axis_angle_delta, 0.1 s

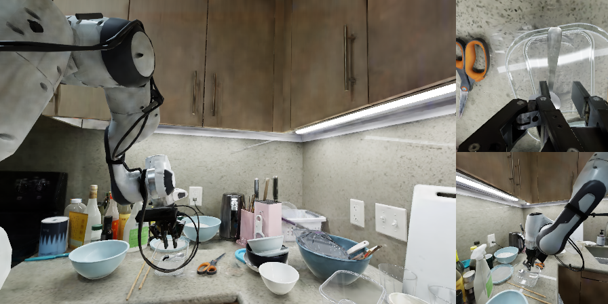R 610 168 94, 24 -6 -97, -30 94 -13, 31. Camera -26 -315 405, 92 38 6, 38 -93 4

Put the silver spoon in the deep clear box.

position: 1.1 0.0 -2.2; rotation: -0.23 0.78 -0.58 0.1; gripper: 3.1
